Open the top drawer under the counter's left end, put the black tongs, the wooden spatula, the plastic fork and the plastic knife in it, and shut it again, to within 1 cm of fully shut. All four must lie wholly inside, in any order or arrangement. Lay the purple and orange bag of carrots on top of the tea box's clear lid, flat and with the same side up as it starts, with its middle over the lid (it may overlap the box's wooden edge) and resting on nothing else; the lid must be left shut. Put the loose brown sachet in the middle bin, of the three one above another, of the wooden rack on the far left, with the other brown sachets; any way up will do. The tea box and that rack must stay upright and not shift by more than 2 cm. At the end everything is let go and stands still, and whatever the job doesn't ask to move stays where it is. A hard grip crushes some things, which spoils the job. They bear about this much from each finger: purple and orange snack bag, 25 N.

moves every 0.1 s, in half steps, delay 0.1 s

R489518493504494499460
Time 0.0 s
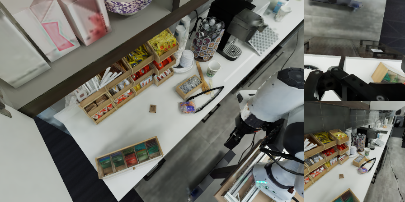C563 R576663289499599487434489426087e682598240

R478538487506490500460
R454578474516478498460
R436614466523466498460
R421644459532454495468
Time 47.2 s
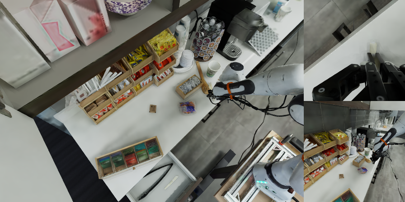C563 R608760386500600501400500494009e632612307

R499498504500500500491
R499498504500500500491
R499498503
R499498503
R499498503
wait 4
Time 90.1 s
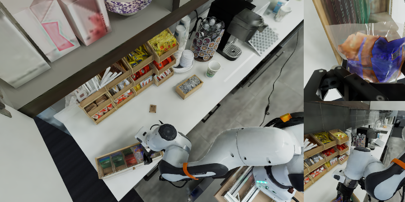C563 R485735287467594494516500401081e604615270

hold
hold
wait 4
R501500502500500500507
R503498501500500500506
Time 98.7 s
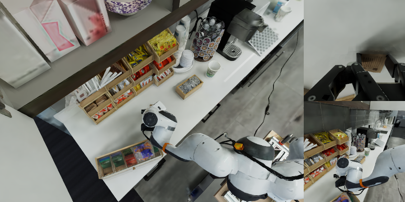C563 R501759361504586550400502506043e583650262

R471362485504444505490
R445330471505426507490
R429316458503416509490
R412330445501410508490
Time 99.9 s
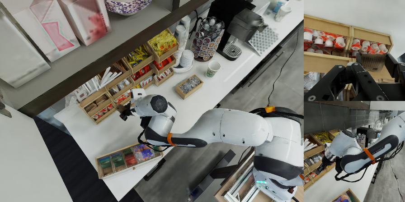C563 R456708341443578527454497411043e594630280

R403486548528498543490
R424506549526504537490
R442508547522508530490
R460498536516506522490
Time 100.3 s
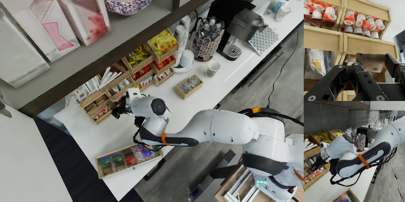C563 R445709346431564533455498411043e590639282

R471482525512504515490
R481474518508502510490
R488472515507502508490
R493474515506504506490
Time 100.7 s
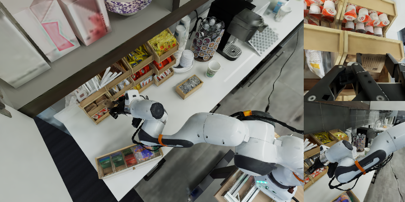C563 R442709347429561535455499411043e588644282

R495480517506504506490
R496486512506502504490
R498494505
hold
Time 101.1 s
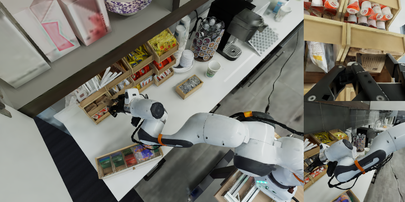C563 R442706349428558538454500411043e587644282

hold
hold
hold
hold
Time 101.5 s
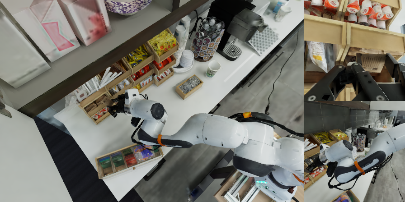C563 R441706349428558538454500411043e587646282

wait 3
R486502507501500504490
R469504514505500509490
R450508520508500516490
R437514525509500520490
R440520528509500518490
R446520533506500517490
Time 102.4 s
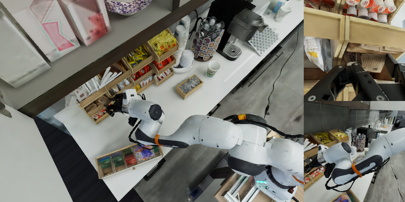C563 R435707351424552540454501411043e585655283

R462518535505500513490
R474514535502502510490
R484512533500502506490
R489510529
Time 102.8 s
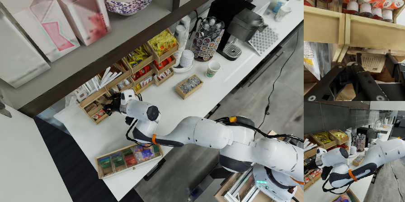C563 R431710355422546541454501411043e584668287

R492506520
R495504515
R496504508
R498504507
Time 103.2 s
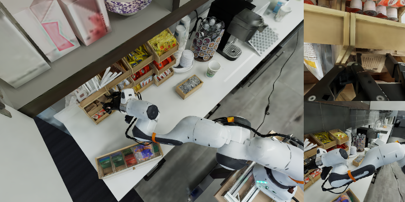C563 R430710357421545541454501411043e584673289

R500504506
R501506508
R503504508497502497514
R504502505497502499508
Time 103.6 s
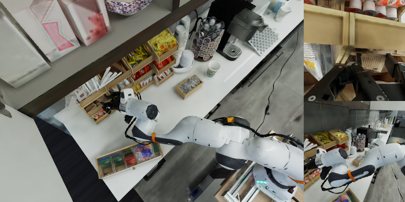C563 R430711357422546541454500411043e584674289

R503502501499500498508
hold
hold
hold
